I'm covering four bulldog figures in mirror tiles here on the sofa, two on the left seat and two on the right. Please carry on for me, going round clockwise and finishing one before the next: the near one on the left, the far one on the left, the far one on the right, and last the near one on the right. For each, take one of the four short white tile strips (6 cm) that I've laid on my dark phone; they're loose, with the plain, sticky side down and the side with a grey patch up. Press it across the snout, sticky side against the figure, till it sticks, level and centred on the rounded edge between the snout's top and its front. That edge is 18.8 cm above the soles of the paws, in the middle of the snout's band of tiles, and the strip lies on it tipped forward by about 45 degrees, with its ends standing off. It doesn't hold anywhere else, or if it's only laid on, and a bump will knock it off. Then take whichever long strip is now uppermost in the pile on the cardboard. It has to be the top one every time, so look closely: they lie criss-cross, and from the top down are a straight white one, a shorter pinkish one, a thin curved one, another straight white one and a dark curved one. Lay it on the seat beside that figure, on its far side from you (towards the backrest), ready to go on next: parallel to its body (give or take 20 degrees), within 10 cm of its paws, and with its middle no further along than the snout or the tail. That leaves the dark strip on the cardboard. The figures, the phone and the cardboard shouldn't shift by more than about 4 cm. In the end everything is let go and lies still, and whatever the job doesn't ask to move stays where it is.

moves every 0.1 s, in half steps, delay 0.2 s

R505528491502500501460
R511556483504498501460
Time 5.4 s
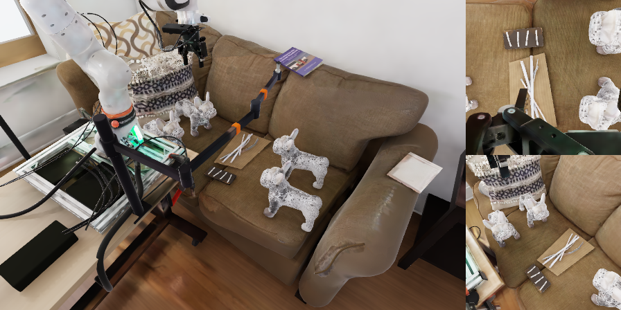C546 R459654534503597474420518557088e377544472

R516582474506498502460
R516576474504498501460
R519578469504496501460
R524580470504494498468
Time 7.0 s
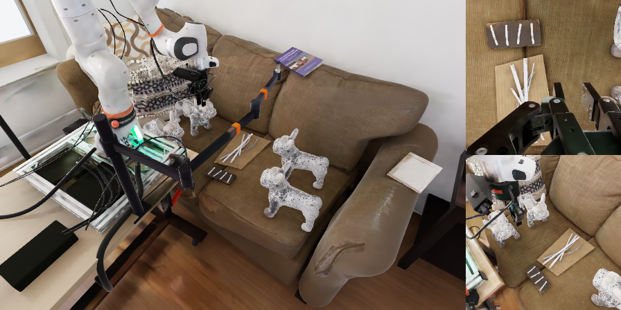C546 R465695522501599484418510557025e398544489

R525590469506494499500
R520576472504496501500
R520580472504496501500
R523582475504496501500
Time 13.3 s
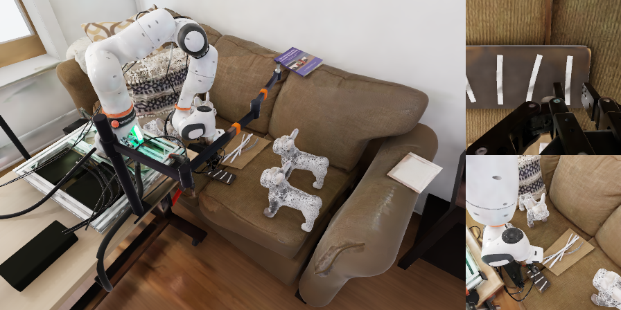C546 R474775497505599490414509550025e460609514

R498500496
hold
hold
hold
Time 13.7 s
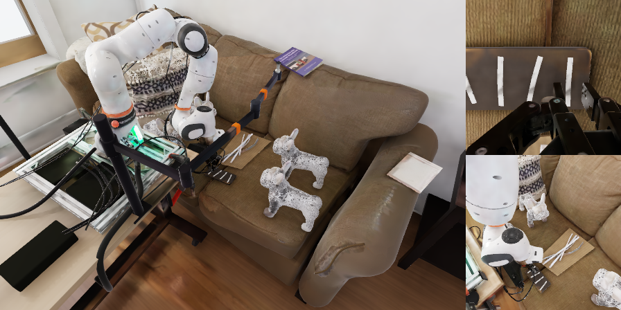C546 R474775496505599489414509551025e460609514

R498504499
R500510500
R501514498
R503518500
R506522499
R507524501
R507522501
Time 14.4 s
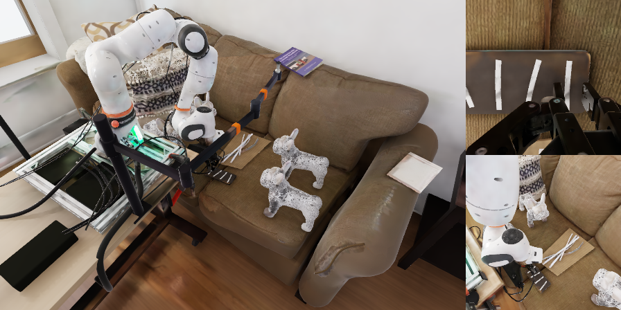C546 R474776496504599489414509550025e460610514

R507520501
R506518502
R506518502
R505518504
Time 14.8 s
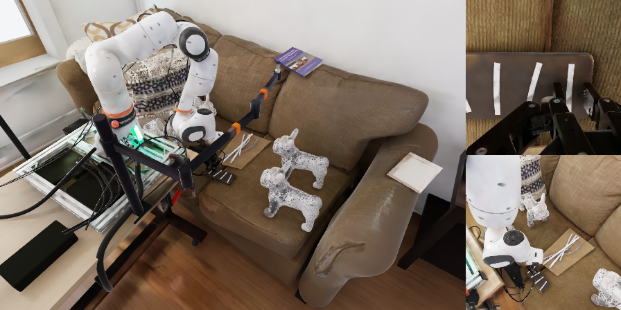C546 R474778495504599489414509550025e460612514

R505516504
R505516504
R505518504
R502520504
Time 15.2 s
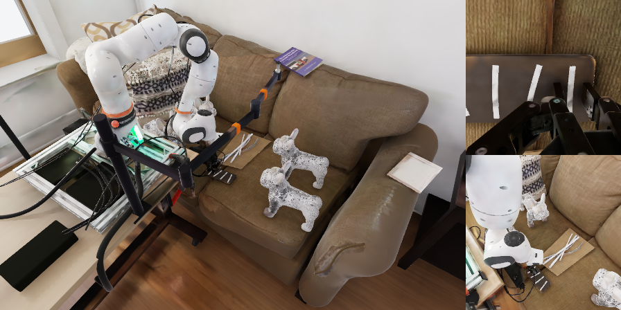C546 R474779495504599488414509550025e460614514

R502522504
R500526503
R499528504
R500500500500500500500
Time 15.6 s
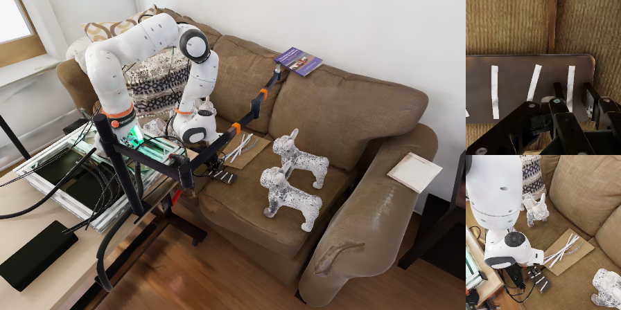C546 R475780495504599488414510550025e461614514

R500500500
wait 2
R500502500
hold
R500502500500500500475
R500504500500500500475
R499504502500500500477
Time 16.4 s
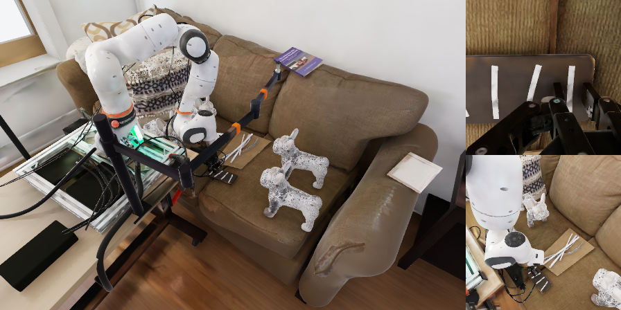C546 R475780495504599488414510550024e461614514

R497504503500500500487
R497504503
R497504503
R497504503
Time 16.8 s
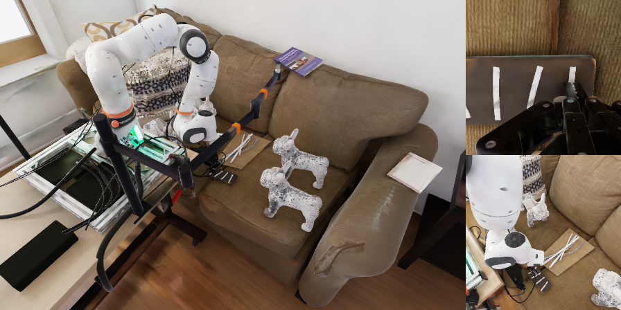C546 R475780495505599488414510551005e461613514

R497504503
R497504503
R497504503
R497504503
R497504503
R497504503
R497504503
R497504503
R497504503
R497504503
R497504503
R497504503
R492458509502500501496
R489414517503500503496
R469376529510502513496
R453346536518504522496
R459366529517504521496
R450366524523506526496
R438372522526506531496
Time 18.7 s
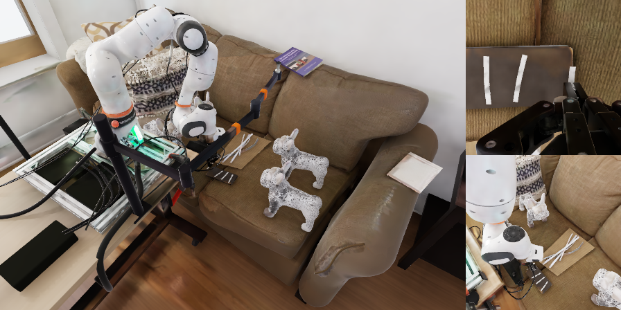C546 R472771499499600492415503552005e459603510

R425370530532506536496
R426364528534506538496
R428362522534504535496
R427364518532504533496
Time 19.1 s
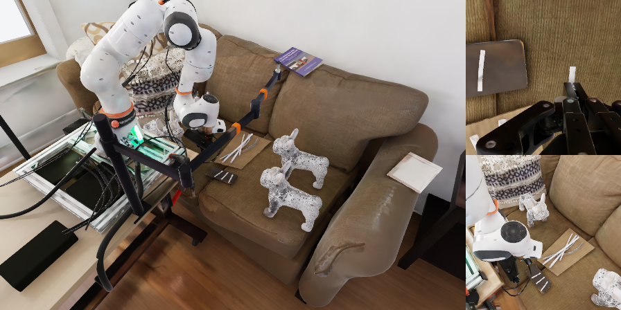C546 R462757506481598505420481556005e457587488

R423370520531504532496
R418376522529504534496
R417380523531504535496
R417382523529504534496
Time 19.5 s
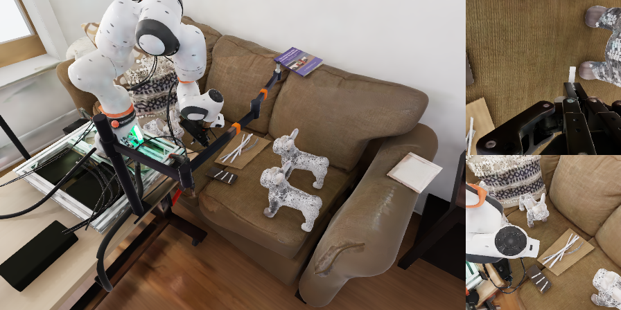C546 R452739513462589524429456555005e447577460

R441416509520502523496
R462450493510500510496
R481478482
R487488482
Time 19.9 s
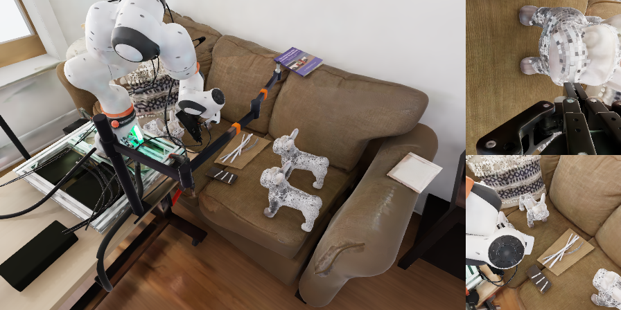C546 R443725519449577539441436549005e438573448

R491490480497496497496
R493490479497496497496
R495492478495496496496
R498494480
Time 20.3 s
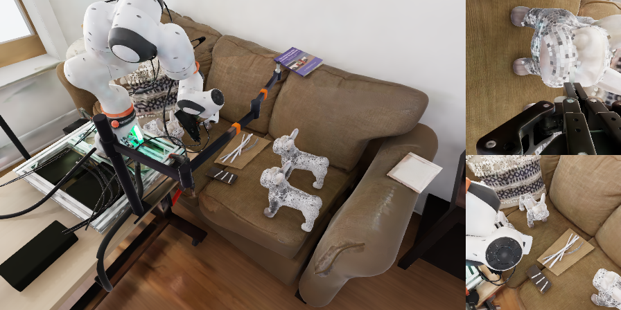C546 R441723519448575540442434548005e436573446

R498496486
R499498494
hold
hold
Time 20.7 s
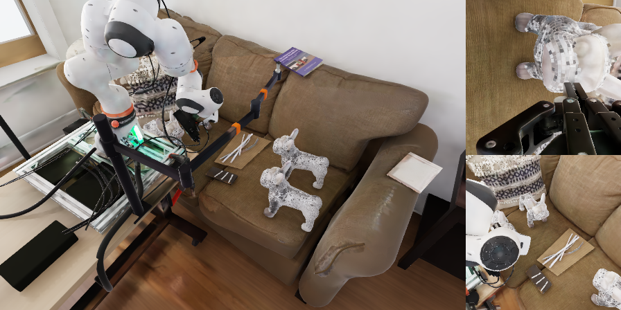C546 R440722517448577538440436548005e435570448

R502502504
R502502504
R502502504
R502502504
R502502504
R502502504
R502502504
R502502504
R502502504
R502502504
R502502504
R503502503
R503502503
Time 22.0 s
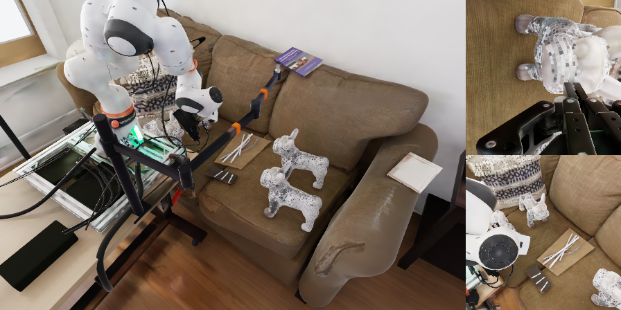C546 R440722516448577537440436548005e434569448

R504502501
hold
hold
hold
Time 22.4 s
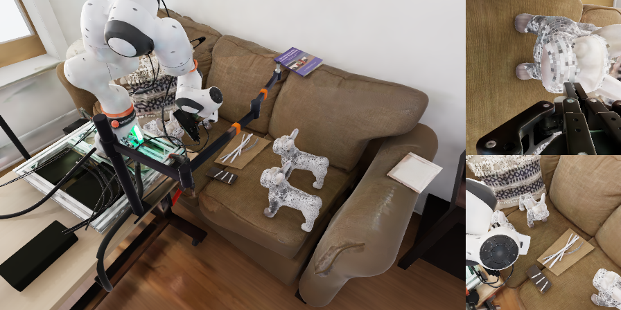C546 R440722517448577538440436548005e435570448

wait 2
R489512501
R482522503498502499496
R475528506
R472530506496500499496
R473524504
R479522504
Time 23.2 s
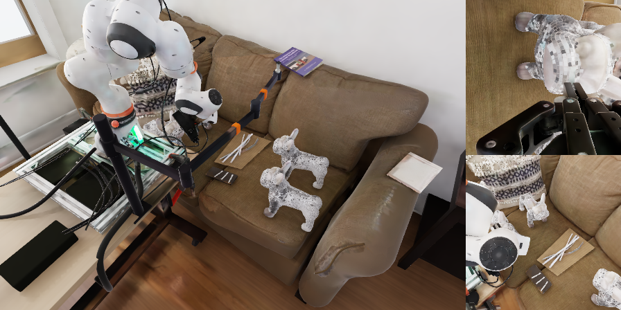C546 R439724517449577539441436549005e436571448

R482518503
R482518503
R483514502
R483514502
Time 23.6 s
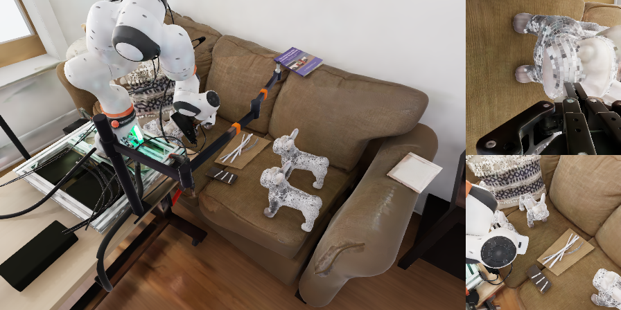C546 R437727519449577539441436549005e439573449

R484516500
R486512499
R488510498
R490506497
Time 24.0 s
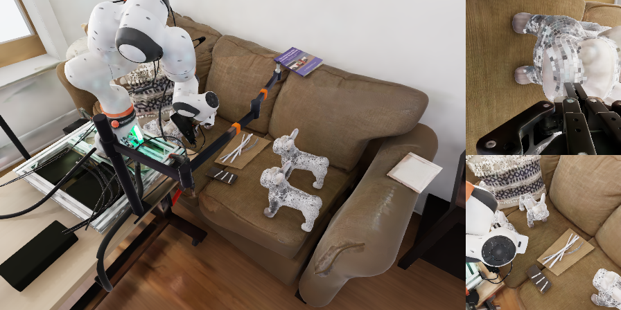C546 R436729520449577539441436549005e440575449

R491506495
R491504495
R491504495
R493504497
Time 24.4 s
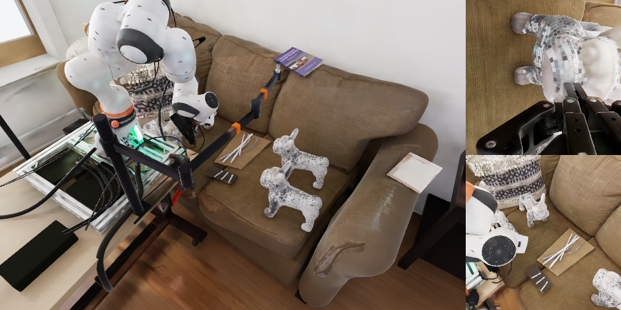C546 R436729520449577539441436549005e441575449

R494502498
hold
hold
hold
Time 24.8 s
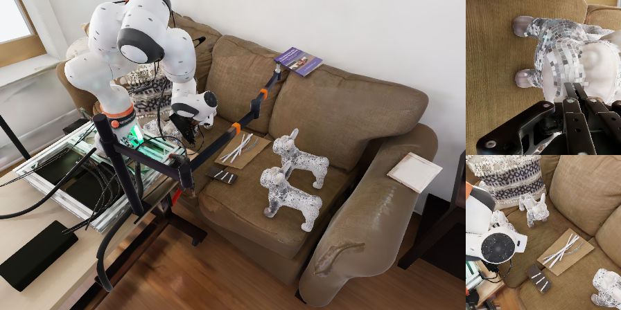C546 R435730520449578537440437549005e441575449

hold
R498504499
R497510500498498499496
R494512501
R492514507
R492512507
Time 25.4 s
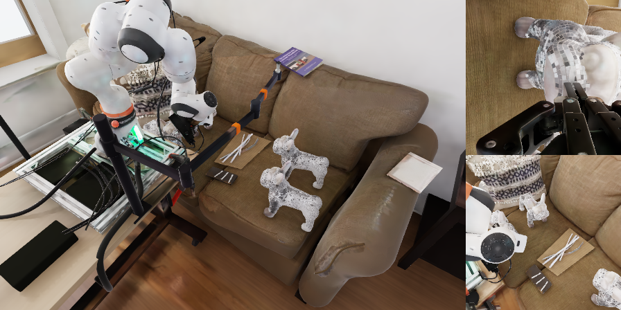C546 R434730519449578536440438550005e441576450

R495514506
R494512508
R492512509
R492514509
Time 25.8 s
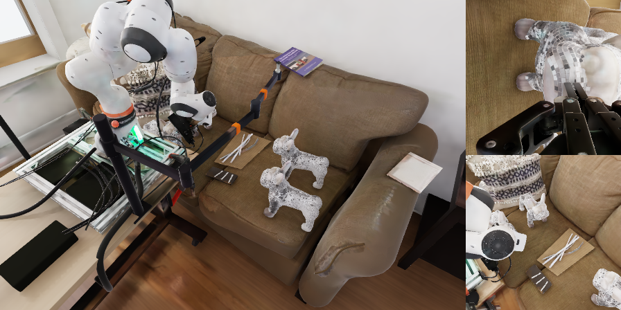C546 R433731520449579535439438550005e443576451

R492514509
R495512509
R494514508
R494514508
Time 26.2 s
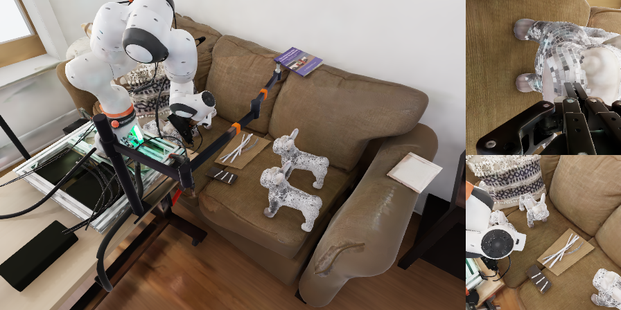C546 R433732520449579535439438550005e443576452

R494514508
R494514508
R494512508
R494512508
R494512508
R494512508
R494512508
R494512508
R494512508
R499506504503500500520
R503498500503500500520
R507494495503500500519
R509488495503500500510
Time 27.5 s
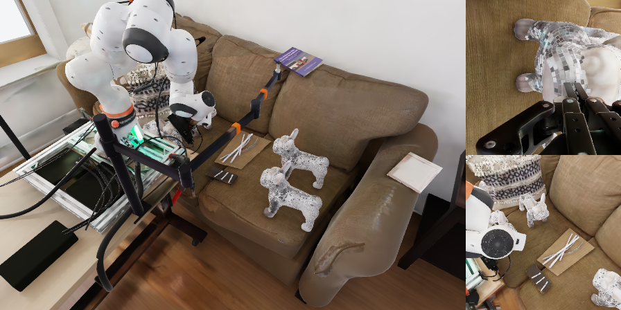C546 R433732520449579535439439550010e443576452

R520470485
R530454475
R550432476
R567420477
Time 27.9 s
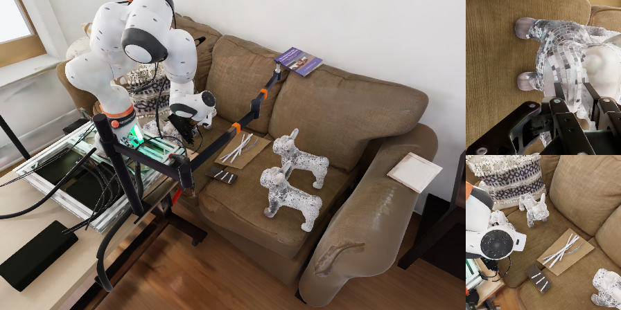C546 R434731520450579536439439550025e442576451

R555434483
R534454489
R512472494
R502480501505498504500
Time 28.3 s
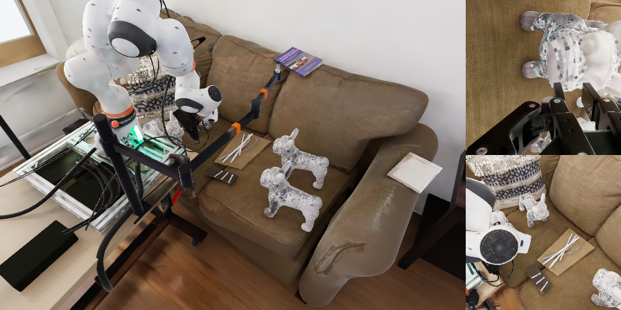C546 R442723517451580535438440551025e436570449

R500482503505500504500
R502484501505500504500
R503486500
R505490497
